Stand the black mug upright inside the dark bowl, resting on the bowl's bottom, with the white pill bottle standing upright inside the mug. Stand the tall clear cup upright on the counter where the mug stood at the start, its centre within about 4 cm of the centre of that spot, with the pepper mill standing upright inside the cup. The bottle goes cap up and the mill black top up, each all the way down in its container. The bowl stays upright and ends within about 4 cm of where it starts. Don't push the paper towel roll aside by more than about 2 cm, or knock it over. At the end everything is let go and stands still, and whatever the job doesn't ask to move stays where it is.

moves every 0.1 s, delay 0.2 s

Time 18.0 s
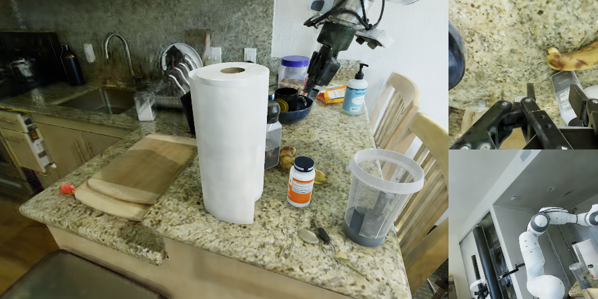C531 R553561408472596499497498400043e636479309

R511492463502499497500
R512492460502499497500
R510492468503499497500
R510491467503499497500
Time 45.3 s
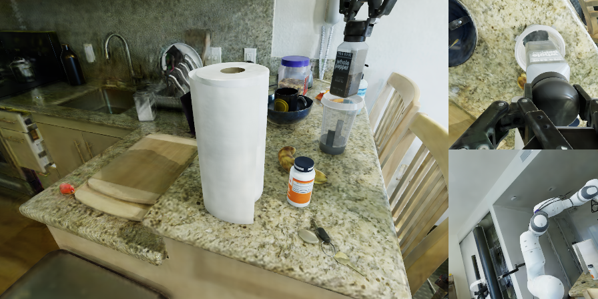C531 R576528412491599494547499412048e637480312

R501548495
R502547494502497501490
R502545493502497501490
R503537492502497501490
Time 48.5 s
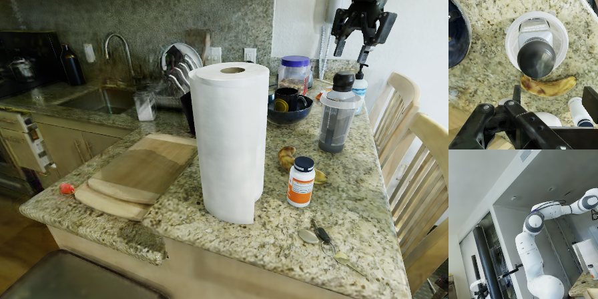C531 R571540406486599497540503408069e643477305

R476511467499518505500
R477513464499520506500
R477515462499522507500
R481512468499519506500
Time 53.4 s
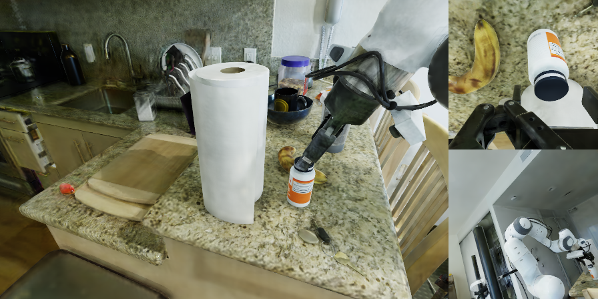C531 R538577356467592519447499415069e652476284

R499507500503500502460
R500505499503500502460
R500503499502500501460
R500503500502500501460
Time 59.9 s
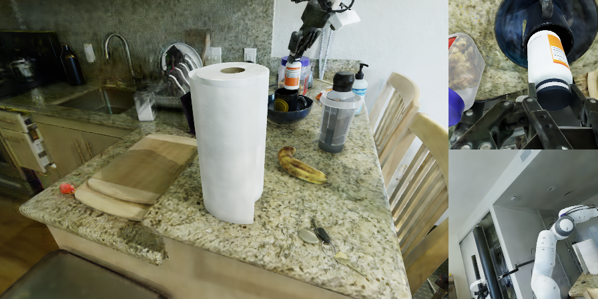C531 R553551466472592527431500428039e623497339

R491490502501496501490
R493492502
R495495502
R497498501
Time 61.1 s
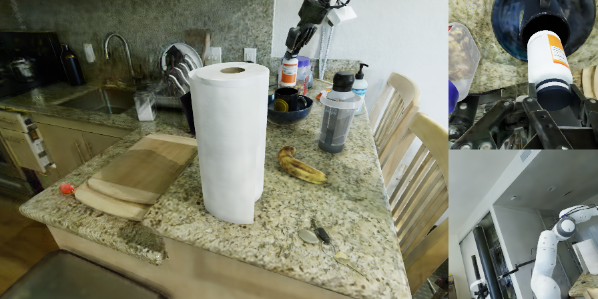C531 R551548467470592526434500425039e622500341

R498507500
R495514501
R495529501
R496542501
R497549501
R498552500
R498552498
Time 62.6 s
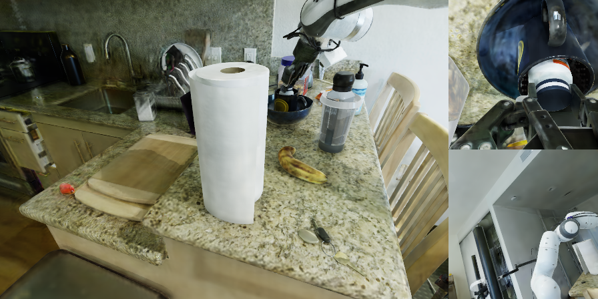C531 R550576468471592525434500425039e620502343

R497506497501500502509
R497505497501500501509
R498505497
R499505498
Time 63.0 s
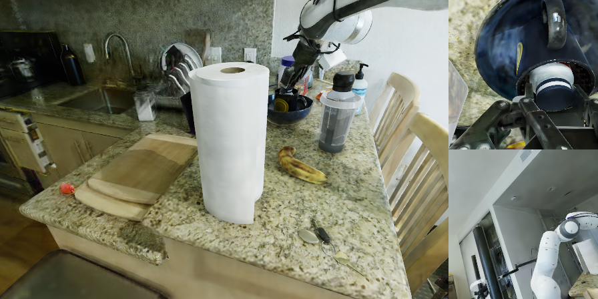C531 R550577468470592526434499425047e619503343

R499505498
R499504497
R500503497
R502502497
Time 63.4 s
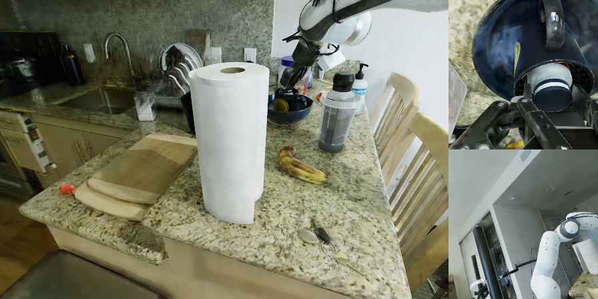C531 R549578468470592526434500425048e619503343

R502502496
R502502496
R502495496
R502488497
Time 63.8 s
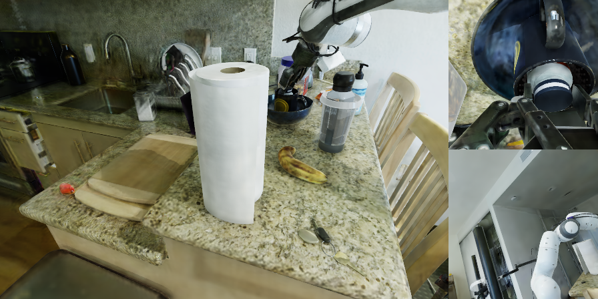C531 R549578468469591527434500425048e619502343

R502473498
R503459498
R507446492500500499540
R512439485500501499540
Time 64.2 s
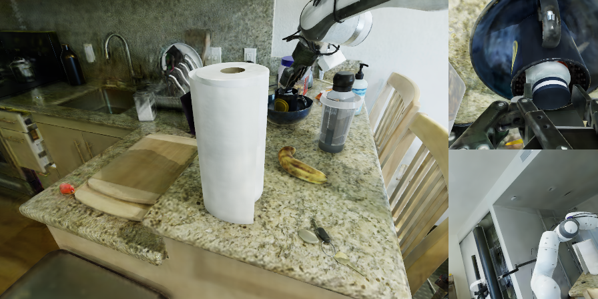C531 R549576467469591527434500425048e620501342

R515443480499501499537
R518449476499502499528
R516467482499503499520
R513482488499503498511
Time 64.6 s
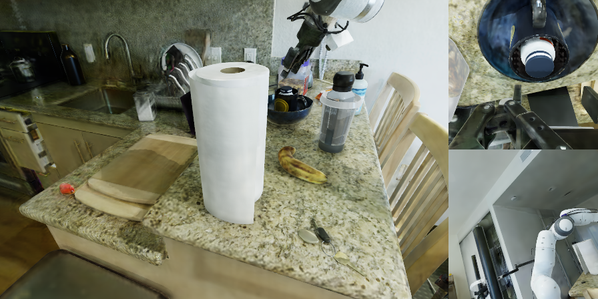C531 R550561463468591527435500424072e623496337

R510493494499503498500
R507498499499503498500
R505498501499503498500
R504496502499503498500
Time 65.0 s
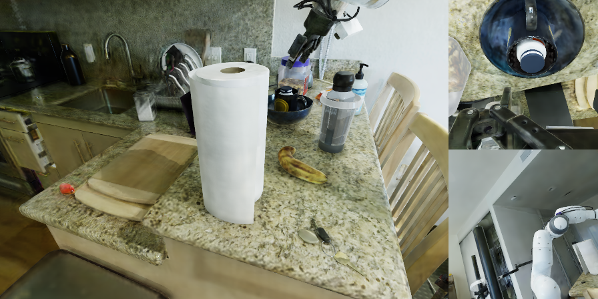C531 R553555459468591527436499424088e626492333

R503495502
R502495502
R500495502
R498496501
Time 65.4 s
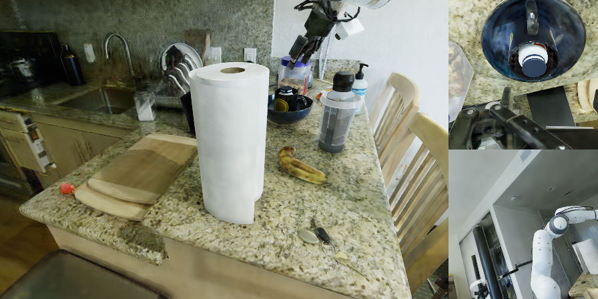C531 R554555459470592526434500425088e626492333

R497498501
R498500501
R499502502
R500502502
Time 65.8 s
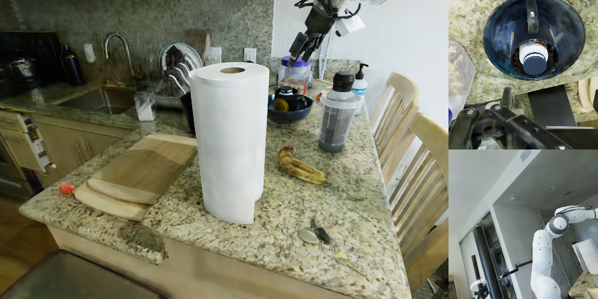C531 R554554459470592526433500425088e626492333

R500502502
R499502502
R499502502
R499502502
R499501502
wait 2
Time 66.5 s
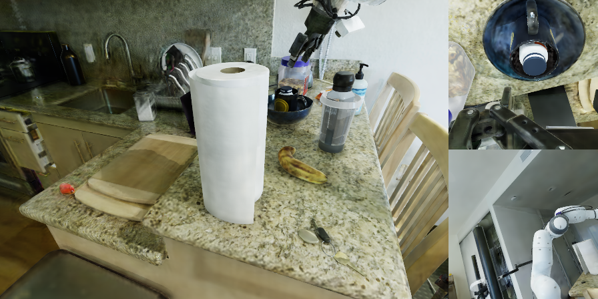C531 R554554459470592526433500425088e625492333

hold
hold
hold
hold
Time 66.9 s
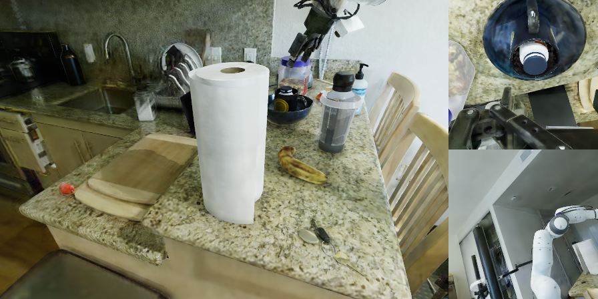C531 R554554459470592526433500425088e625492333

hold
hold
hold
hold
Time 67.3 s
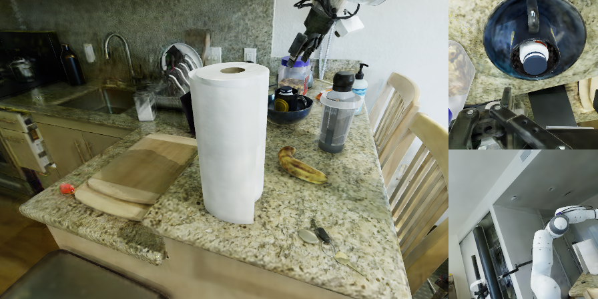C531 R554554459470592526433500425088e625492333

hold
hold
hold
hold
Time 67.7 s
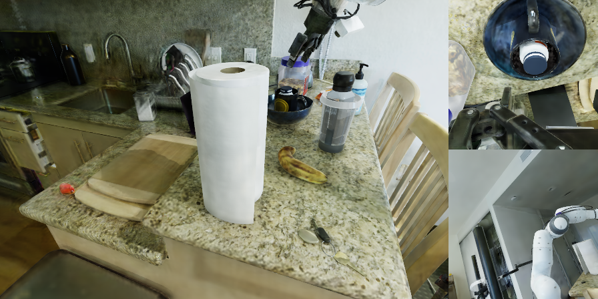C531 R554554459470592526433500425088e625492333

hold
hold
hold
hold
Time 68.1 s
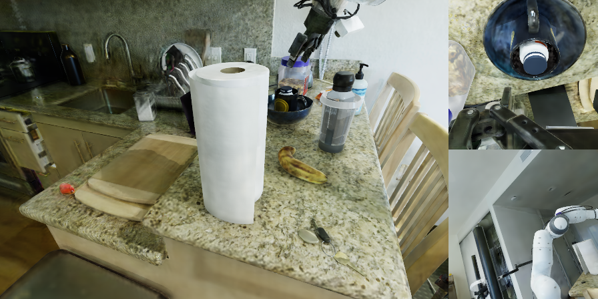C531 R554554459470592526433500425088e625492333

done
